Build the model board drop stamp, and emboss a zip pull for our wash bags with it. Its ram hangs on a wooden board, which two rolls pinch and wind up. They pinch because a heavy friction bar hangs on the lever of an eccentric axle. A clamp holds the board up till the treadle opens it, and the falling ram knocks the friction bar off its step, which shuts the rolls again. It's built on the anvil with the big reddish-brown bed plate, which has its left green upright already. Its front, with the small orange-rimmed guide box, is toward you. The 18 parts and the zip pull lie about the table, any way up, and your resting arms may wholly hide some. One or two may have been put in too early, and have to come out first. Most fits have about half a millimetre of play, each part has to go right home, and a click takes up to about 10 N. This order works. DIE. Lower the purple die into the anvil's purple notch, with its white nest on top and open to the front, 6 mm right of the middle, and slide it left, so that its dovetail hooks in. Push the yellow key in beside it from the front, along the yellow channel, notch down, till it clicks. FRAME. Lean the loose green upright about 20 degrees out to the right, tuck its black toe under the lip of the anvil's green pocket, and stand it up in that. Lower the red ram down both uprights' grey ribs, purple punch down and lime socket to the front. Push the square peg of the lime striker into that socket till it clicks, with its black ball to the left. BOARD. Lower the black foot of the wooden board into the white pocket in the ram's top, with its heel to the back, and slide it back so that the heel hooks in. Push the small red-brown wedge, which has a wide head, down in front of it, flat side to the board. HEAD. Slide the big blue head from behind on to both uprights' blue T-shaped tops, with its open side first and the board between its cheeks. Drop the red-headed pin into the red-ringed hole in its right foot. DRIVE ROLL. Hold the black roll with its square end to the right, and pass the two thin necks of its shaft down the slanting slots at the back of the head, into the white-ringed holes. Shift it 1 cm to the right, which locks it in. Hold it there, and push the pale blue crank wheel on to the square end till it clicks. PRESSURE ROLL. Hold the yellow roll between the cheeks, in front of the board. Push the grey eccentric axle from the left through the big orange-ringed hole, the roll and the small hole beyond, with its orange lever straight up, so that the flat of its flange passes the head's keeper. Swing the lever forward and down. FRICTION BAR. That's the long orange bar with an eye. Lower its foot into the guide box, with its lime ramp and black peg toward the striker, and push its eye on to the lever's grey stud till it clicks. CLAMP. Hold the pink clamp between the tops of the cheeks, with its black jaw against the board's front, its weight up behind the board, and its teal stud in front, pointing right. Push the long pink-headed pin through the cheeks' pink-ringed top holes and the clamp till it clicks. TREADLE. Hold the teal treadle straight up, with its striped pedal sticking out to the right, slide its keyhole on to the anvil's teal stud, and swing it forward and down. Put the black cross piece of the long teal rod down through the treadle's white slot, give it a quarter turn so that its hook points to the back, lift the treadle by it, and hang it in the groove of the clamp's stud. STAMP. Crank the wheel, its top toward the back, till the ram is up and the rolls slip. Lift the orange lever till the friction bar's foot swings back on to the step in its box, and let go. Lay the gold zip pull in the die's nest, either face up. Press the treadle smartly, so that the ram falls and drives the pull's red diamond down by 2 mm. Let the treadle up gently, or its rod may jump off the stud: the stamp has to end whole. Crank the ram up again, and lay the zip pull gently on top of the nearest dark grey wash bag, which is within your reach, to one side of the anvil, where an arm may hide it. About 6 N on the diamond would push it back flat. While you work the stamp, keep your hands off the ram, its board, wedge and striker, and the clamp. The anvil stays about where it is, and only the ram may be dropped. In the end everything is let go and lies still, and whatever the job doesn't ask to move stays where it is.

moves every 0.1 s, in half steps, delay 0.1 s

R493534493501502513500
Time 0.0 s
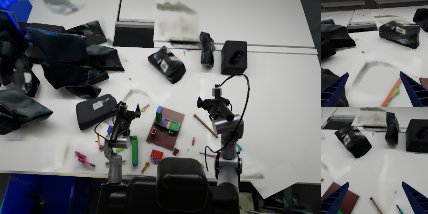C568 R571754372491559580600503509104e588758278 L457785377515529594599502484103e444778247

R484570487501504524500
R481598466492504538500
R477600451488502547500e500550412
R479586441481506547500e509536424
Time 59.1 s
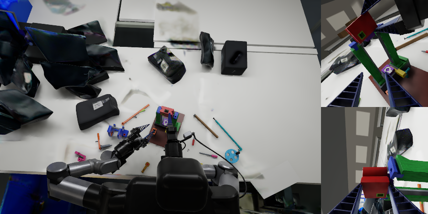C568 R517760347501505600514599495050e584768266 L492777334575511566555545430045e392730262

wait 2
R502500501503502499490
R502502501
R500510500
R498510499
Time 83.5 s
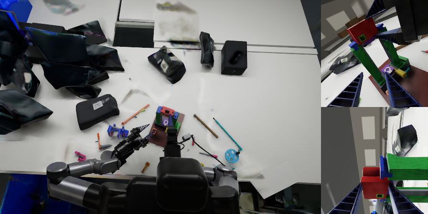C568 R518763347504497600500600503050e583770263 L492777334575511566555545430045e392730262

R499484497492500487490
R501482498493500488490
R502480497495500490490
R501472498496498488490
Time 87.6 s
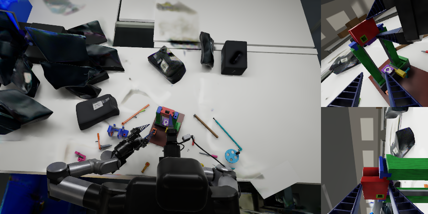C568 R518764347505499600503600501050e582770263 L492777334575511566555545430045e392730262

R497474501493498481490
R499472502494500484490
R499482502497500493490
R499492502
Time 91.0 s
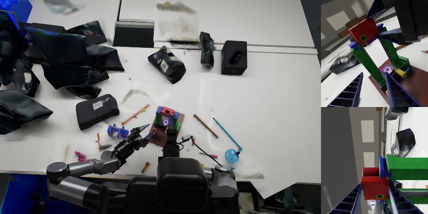C568 R518764347508498600500600502050e581771263 L492777334575511566555545430045e392730262

R500508500
R500508500
R500508500
R500508500
R500508500
R500508500
R500508500
R500508500
R500508500
R500508500
R500508500
R498508499
R498508499
R498508499
R498508499
R498508499
R498508499
R497508501
R499508502
R499508502
R500508500
R500508500
R502508501
R501506498
R501506498
R501506498
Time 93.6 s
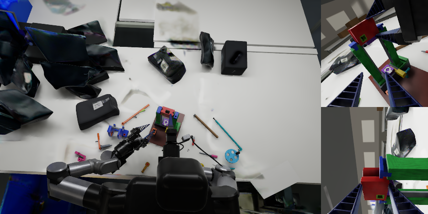C568 R518764347508497600500600503050e581771263 L492777334575511566555545430045e392730262

R499508497
R499508497
R499508497
R498506496
R497506498
R499500502
R498502503
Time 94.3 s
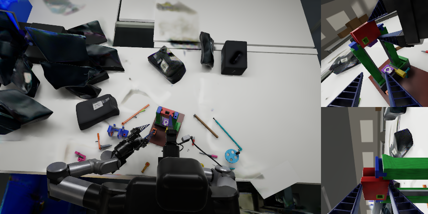C568 R518766347508499600501600501050e581771262 L492777334575511566555545430045e392730262

R497502505
R494502506
R496502502
R496502499
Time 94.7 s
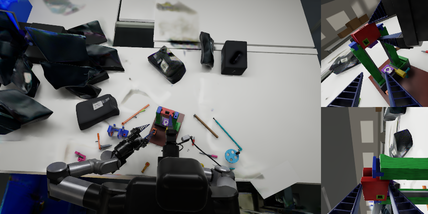C568 R518767347509498600501600501050e580771262 L492777334575511566555545430045e392730262

R498502496
R499502494
R498504499
R496502502
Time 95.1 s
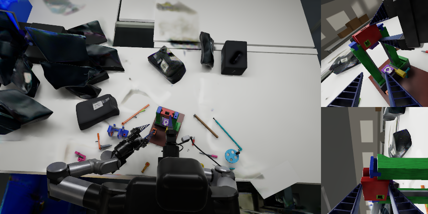C568 R518768347508499600501600501050e581771262 L492777334575511566555545430045e392730262

R495504504
R495502504
R496504502
R497504501
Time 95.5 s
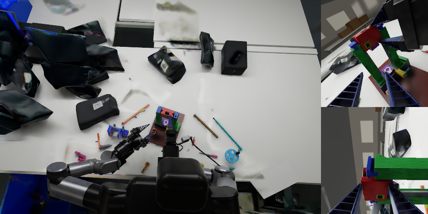C568 R518769347509498600501600501050e580771261 L492777334575511566555545430045e392730262

R499502497
R499502497
R497504501
R496504502
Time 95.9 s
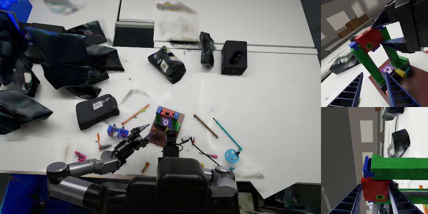C568 R518771347508499600501600501050e581771261 L492777334575511566555545430045e392730262

R495504504
R495504504
R497504501
R498502496
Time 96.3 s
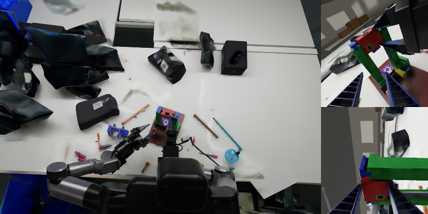C568 R519772347509498600501600502050e580771261 L492777334575511566555545430045e392730262

R499502494
R499504497
R497502501
R495502504
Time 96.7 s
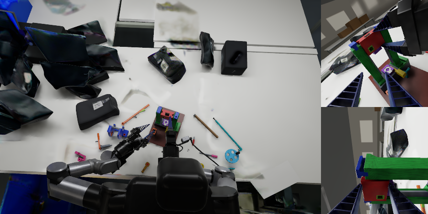C568 R518773347508499600501600501050e581772261 L492777334575511566555545430045e392730262

R495502504
R495504504
R497504501
R498502499
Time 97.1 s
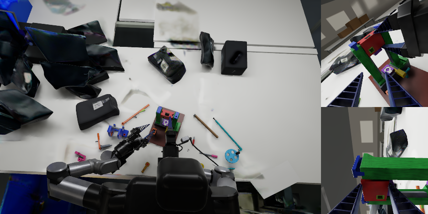C568 R518775347509499600501600501050e580772261 L492777334575511566555545430045e392730262

R501502496
R498504499
R496504502
R495502504
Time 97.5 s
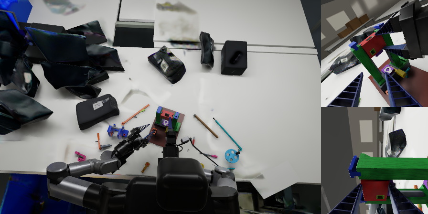C568 R518776347508499600501600501050e581772260 L492777334575511566555545430045e392730262

R495502504
R495502504
R497504501
R499502497
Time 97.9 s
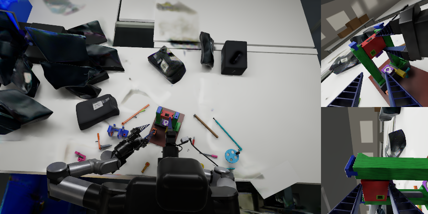C568 R519777347509499600501600501050e580772260 L492777334575511566555545430045e392730262

R498504496
R497504498
R496504502
R495502504
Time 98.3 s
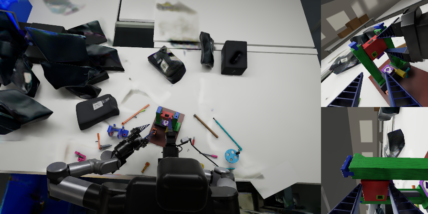C568 R518779347508499600501600501050e580772260 L492777334575511566555545430045e392730262

R495504504
R494504501
R496504499
R498502496
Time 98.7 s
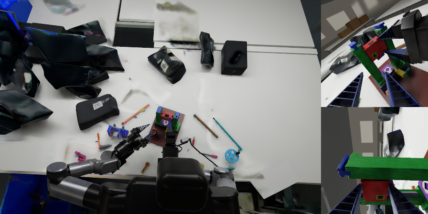C568 R519780347509498600501600501050e580772260 L492777334575511566555545430045e392730262

R497502498
R497504501
R495504504
R493504503
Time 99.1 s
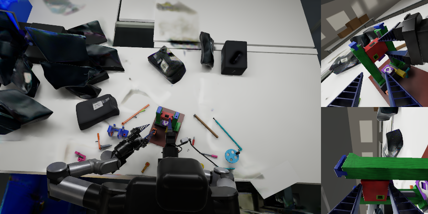C568 R518782347508499600501600501050e580772260 L492777334575511566555545430045e392730262

R494504501
R496504499
R498502496
R497502498
